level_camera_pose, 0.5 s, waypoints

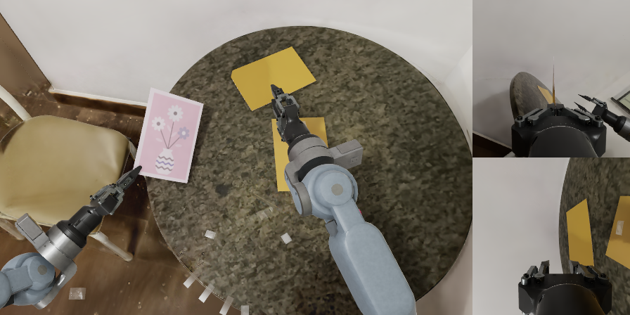R 82 789 502, -26 36 89, 11 93 -34, 37. L -210 833 344, 64 3 77, 50 -78 -38, 3. Camera 910, 0 91 41, 100 0 0
R521697375474536589511593466037 L448708336564503577550422462003

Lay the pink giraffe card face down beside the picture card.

R513693369474531592508595470038 L457695343561503579578483440000
